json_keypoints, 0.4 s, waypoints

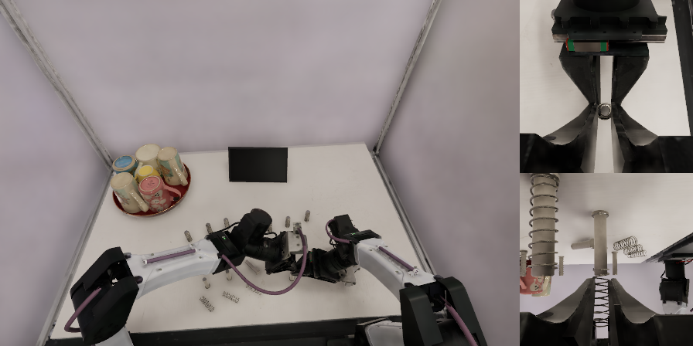R 203 -148 68, 4 57 -82, -100 9 1, 14. L 204 -135 113, -6 -84 -53, -100 7 0, 15. Camera -105 -46 859, 66 -1 -75, -5 -100 -3
{"right": {"points": [197.5, -217.1, 166.1, 219.9, -149.6, 68.0, 185.8, -146.7, 68.2]}, "left": {"points": [211.8, -33.3, 176.5, 187.0, -133.3, 112.7, 221.5, -135.9, 112.7]}}

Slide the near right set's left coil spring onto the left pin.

{"right": {"points": [200.5, -216.8, 166.7, 241.3, -148.6, 71.0, 175.8, -143.0, 69.6]}, "left": {"points": [211.4, -31.0, 165.6, 184.6, -128.7, 99.1, 217.5, -131.4, 98.0]}}
